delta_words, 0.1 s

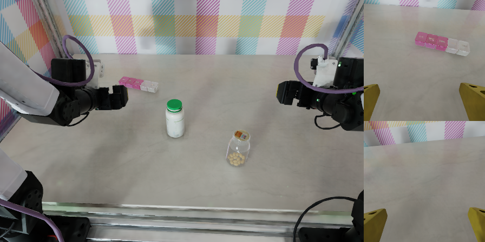R 328 384 523, -7 42 90, 99 10 3, 93. L -234 404 545, 10 49 87, 99 -7 -8, 93. Camera 479, -1 69 72, 100 1 0

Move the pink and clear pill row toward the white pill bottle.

R left 5 up 1 away 5 ccw 1 close 5
